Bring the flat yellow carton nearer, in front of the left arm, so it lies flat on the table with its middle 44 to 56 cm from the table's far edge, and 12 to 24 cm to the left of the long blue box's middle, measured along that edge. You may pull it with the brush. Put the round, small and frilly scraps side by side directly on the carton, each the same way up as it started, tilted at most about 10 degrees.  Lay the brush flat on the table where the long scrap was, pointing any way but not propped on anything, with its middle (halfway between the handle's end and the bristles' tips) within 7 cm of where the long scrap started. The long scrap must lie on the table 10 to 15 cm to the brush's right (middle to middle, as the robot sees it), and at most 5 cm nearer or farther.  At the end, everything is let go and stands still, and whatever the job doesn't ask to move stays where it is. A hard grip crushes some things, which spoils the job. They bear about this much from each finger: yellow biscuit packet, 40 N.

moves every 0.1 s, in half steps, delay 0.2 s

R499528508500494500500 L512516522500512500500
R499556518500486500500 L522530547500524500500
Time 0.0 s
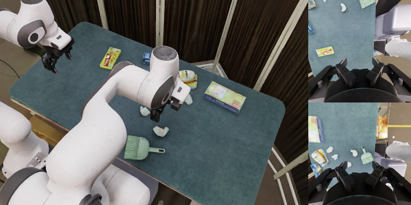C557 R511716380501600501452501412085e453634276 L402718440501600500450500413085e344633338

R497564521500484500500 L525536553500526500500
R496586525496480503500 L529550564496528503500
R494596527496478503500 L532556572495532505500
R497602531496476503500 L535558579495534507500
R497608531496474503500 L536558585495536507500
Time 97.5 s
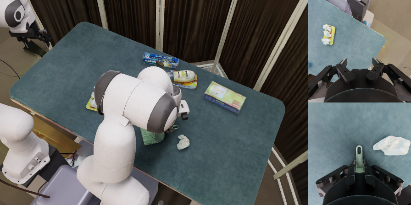C557 R520790399500600499523500403021e491636341 L365725476500600500400500500085e353626362

R498496498
R498496498
R498496498
R498496498
R498496498
R498496498
R498494498500500500529
R498494498500500500529
R498492498500500500529
R498490498500500500520
R498462498500500500509
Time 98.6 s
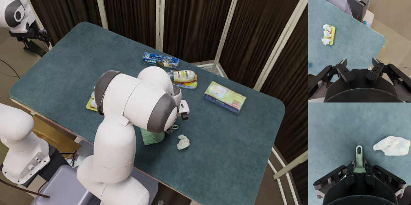C557 R520790400500600500523500403035e491636341 L365725476500600500400500500085e353626362

R497436496
R495404495498500502535
R493378493498502502535
R492366491498502502534
R490364489501502504522
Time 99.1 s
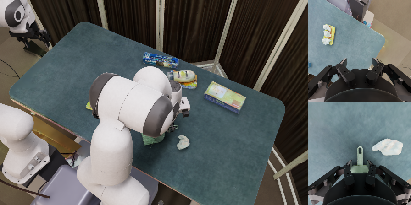C557 R521783401501600499524499403057e487633336 L365725476500600500400500500085e353626362

R486404490501502504510
R484446490501504506500
R482484491499504506500
R480506489499504508500
R482512491497504509500
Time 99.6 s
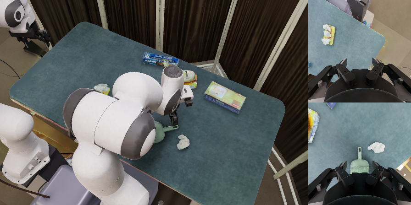C557 R523762401503600500524499403084e477627321 L365725476500600500400500500085e353626362

R483510495499504508500
R489506498499502506500
R494504501
hold
hold
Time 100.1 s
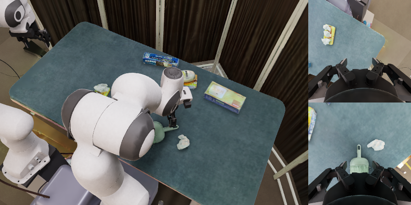C557 R520763399500600499523499403084e477627321 L365725476500600500400500500085e353626362

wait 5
R503500504
R503498504
hold
hold
hold
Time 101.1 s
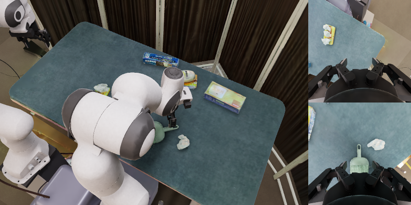C557 R520764399499600499523499403084e477627321 L365725476500600500400500500085e353626362

hold
hold
hold
hold
hold
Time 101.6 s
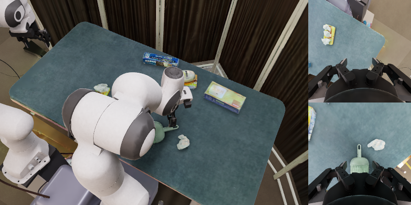C557 R520763400499600499523499403084e477627321 L365725476500600500400500500085e353626362

hold
hold
hold
hold
hold
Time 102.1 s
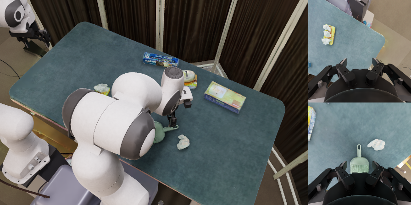C557 R520764399499600499523499403084e477627321 L365725476500600500400500500085e353626362

hold
hold
hold
hold
hold
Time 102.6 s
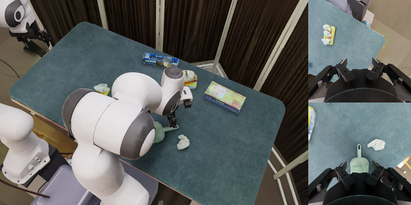C557 R520764399499600499523499403084e477627321 L365725476500600500400500500085e353626362

done
